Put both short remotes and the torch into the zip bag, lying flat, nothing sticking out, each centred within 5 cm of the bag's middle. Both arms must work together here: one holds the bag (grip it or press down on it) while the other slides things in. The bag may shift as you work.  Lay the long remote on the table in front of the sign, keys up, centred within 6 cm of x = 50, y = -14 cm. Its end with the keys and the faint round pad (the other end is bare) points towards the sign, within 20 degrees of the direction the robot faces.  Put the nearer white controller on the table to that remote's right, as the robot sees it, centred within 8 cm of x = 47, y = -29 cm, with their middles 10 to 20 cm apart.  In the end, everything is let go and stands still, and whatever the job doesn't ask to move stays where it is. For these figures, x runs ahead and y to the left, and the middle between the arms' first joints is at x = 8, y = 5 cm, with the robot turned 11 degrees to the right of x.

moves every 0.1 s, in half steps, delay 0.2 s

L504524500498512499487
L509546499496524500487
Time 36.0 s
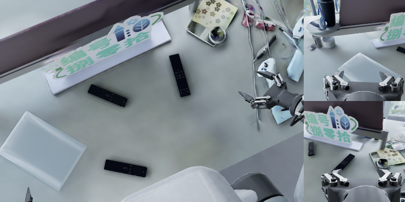C575 R574779342441557557568498573090e595760216 L400780259487559580599499517089e457734129

L509570493491532501473
L514578493489536500480e405472495
L505554493492522499487e432476497
L508554492494522500479
L515564495494530500481
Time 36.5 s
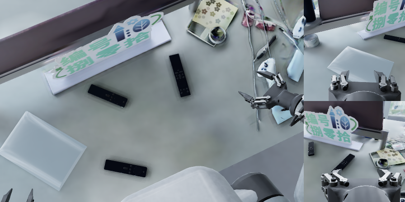C575 R574779342441557557568498573090e595760216 L402793258506563578600500492061e443731129

L504550495494520500486
L504550495495522502479
L514564497495532502481
L506550496493522501487
L504550495493520501480
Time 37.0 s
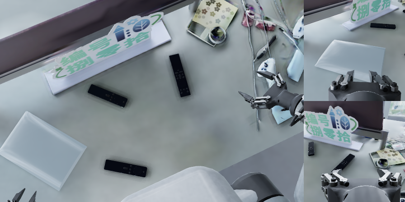C575 R574779342441557557568498573090e595760216 L405806258524566571595500468029e429729132

L512564498495530502483
L505554498495522502489
L504554502496512500489
L511564509497512501491
L511570509497510501500
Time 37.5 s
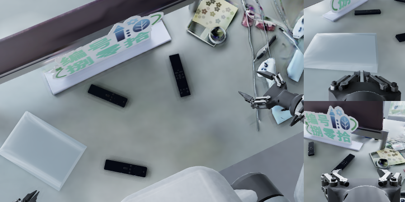C575 R574779342441557557568498573090e595760216 L407818258535569563587500451004e417731139

L516544524
L521520537
L524504545
L527500544
L526498546
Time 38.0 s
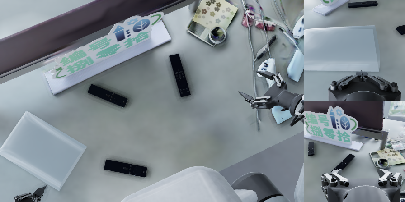C575 R574779342441557557568498573090e595760216 L411828264537570560585500448000e413738146

L528498547
L529498545
L527498544
L527498544
L526498546
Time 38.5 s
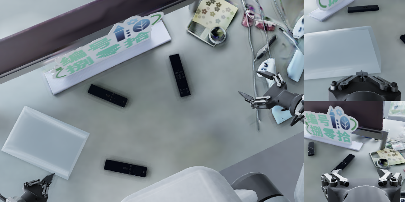C575 R574779342441557557568498573090e595760216 L417828275538570560585500448000e413744152

L527498544
L527498544
L512468522
L497440503
L469424511502494501500
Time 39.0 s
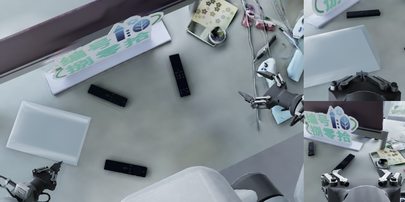C575 R574779342441557557568498573090e595760216 L423826284538570561585499448000e413749158

L457420525502488501500
L449448544502484501500
L449478554501482503500
L450496557500480500500
L473498534500488500500
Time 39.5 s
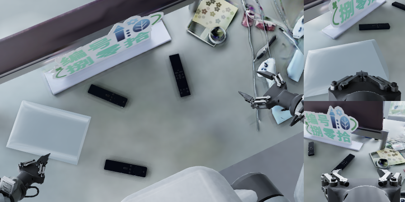C575 R574779342441557557568498573090e595760216 L413813291530570565591500458000e411749160

L470498535500488500500
L462502545500484500500e492516536
L455498550500482500500e490516539
L471500533498488499500
L477500529500490500500
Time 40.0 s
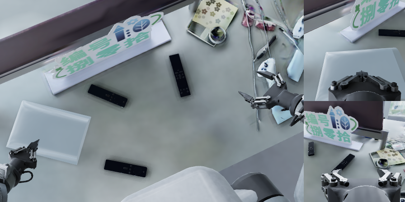C575 R574779342441557557568498573090e595760216 L403812302521570568596500470000e411754168

L478502526500490500500
L480502522500492500500
L483500519500494500500e487498514
L485500515500494500500e486494512
L487502510
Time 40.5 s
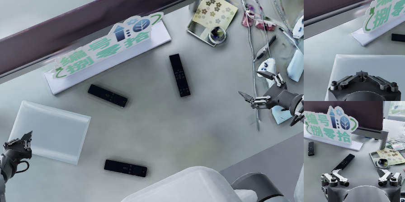C575 R574779342441557557568498573090e595760216 L399812309516570570597500478000e410756174

L490502509500496500500
L490502509
L492502508500496500500
L492500510e486492507
L495500507498496499500e481488503
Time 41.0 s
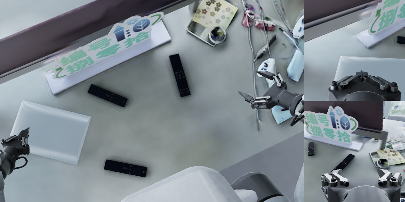C575 R574779342441557557568498573090e595760216 L396812311514570570598500481000e408756176

L493500501
L500502500
hold
hold
hold
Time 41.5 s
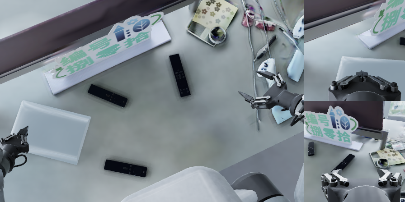C575 R574778343441557556568498573090e597759216 L396812312513570570598500482000e407755176

hold
R504498502e504498500
R513494505502502496500e515490500
R525490513502502490500e531480498
R536482517504502484500e548468500
R543474527506502481500e562454502
R548468531506502476500e576442506
R546460539507500473500e584428511
R540454545508498471500e592416519
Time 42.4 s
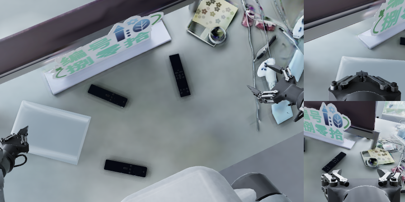C575 R584774348450562561570487570090e608750216 L395812312513570570598500482000e407755176

R527452550508496471500e594404529
R511450557508494471500e593392541
R490454561506490470500e589384557
R465462563506486470500e580378573
R439472563507484473500e569376588
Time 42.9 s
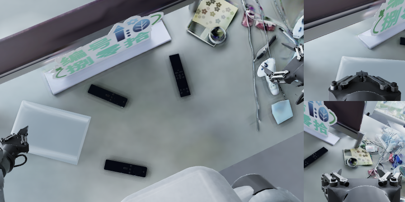C575 R590761363465566566563465569090e628728224 L395812312513570570598500482000e407755176

R414488555506482476500e555378601
R389510547502480479500e541386619
R369532534499478482500e523398636
R348554516495476485500e505414648
R336574494492474488500e489434656
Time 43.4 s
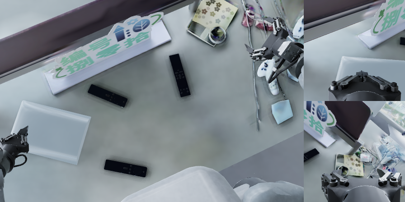C575 R570758378469568567547450573090e639702249 L395812312513570570598500482000e407755176

R327594468488474493500e471456657
R326610444484478496500e456482655
R327622416482480497500e444506650
R331626390480480500500e433530639
R340628365478480501500e427552623
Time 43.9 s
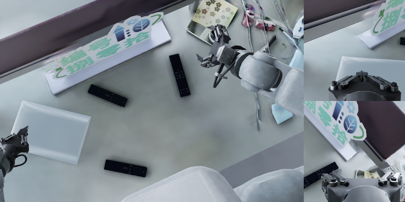C575 R532779372464575556533454583090e633693283 L395812312513570570598500482000e407755176

R354624347475484503500e421570606
R365614331472486504500e417586589
R381604320473488502500e417596569
R395588315473490502500e418602550
R406574311472490504500e422604530
